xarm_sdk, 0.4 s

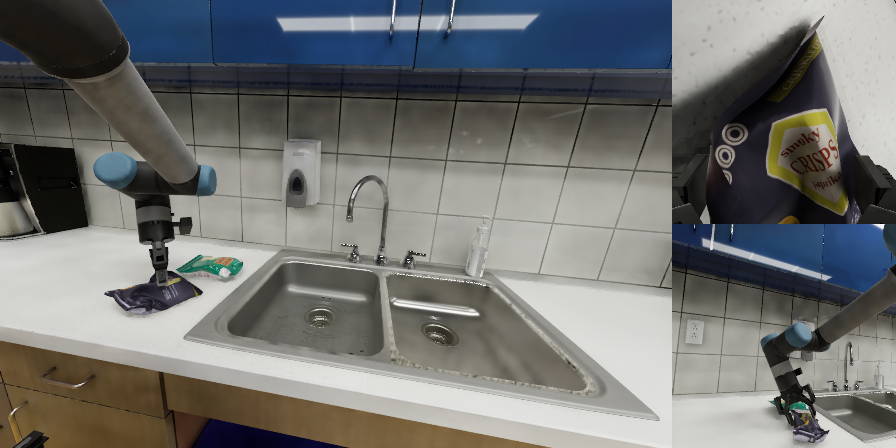R 512 254 40, -34 -35 -87, -60 -63 49, 72. Camera 33 -238 350, 97 12 -23, 14 -99 6
arm.set_servo_cartesian([512.3, 253.8, 39.6, 150.5, 0.2, -44.0])
arm.set_gripper_position(721)

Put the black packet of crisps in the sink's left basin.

arm.set_servo_cartesian([512.7, 253.6, 41.5, 150.7, 0.2, -44.1])
arm.set_gripper_position(539)
